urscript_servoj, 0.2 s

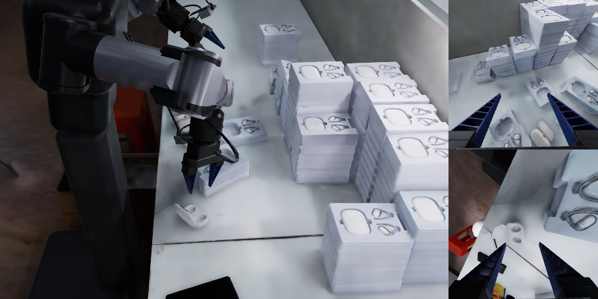R joints -87 -42 103 -104 -82 70 -135, 258 -156 85, -19 -18 -97, 75 61 -26, 73. L joints 24 35 27 -143 56 59 97, 343 312 269, 79 -23 -57, -28 -96 -1, 103. Camera 266 -1056 935, 5 78 -62, 100 -7 0
servoj([-1.5104, -0.7268, 1.7941, -1.8208, -1.4288, 1.2240, -2.3528]) # right
rq_move(76) # right
servoj([0.4244, 0.6147, 0.4694, -2.5000, 0.9737, 1.0347, 1.7016]) # left
rq_move(0) # left

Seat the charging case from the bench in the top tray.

servoj([-1.4973, -0.7755, 1.8419, -1.7991, -1.4805, 1.2252, -2.4666]) # right
rq_move(79) # right
